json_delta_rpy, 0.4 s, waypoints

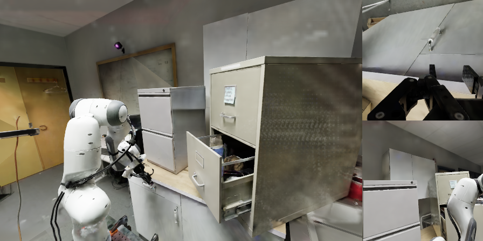R 439 127 39, 26 -44 -86, 28 89 -37, 43. Camera -176 -565 690, 81 54 -23, 54 -84 -5

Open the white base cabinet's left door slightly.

{"arm": {"position": {"x": 27.5, "y": -88.6, "z": -147.1}, "rotation": {"roll": 14.6, "pitch": -8.0, "yaw": -0.8}, "grip": 0.50}}
